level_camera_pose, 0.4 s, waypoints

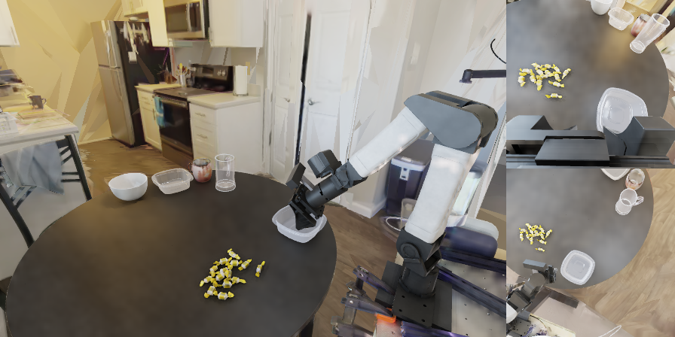R 151 494 701, -58 73 37, 38 -17 91, 52. Camera 625, 0 41 91, 100 0 0
R538624425442573537538483591052

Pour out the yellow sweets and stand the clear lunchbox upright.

R540621420435571527530491595052
